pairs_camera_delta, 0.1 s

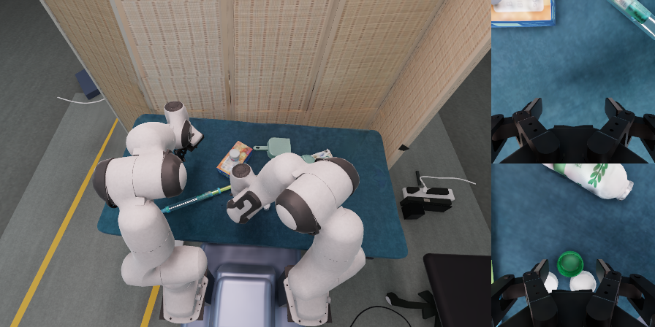R -15 198 1253, 1 53 85, 46 75 -47, 63. L -271 -49 1293, 0 52 86, -54 72 -43, 85. Camera 1208, 0 -52 -86

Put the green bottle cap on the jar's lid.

R: position x=-2 y=+4 z=+11 rotation rx=+0.3 ry=+0.1 rz=+0.0 grip=+1 | L: position x=+0 y=+0 z=+0 grip=-1
